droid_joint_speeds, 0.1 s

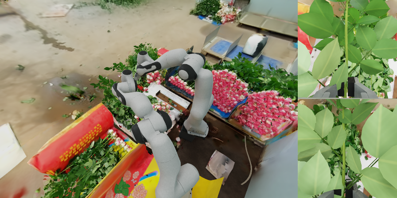R joints -10 15 -4 -113 4 136 29, 615 -428 339, 14 -1 -99, -1 -100 1, 4. L joints -30 42 -10 -73 14 120 0, 613 -177 328, 15 0 -99, 2 -100 0, 5. Camera 96 419 1251, 28 -55 -79, -89 -45 0

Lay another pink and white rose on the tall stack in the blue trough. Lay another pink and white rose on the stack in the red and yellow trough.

[-0.16, -0.29, -0.23, -0.23, -0.02, -0.05, 0.13, 0.96, 0.18, -0.34, 0.08, -0.53, -0.06, 0.16, -0.25, 0.96]
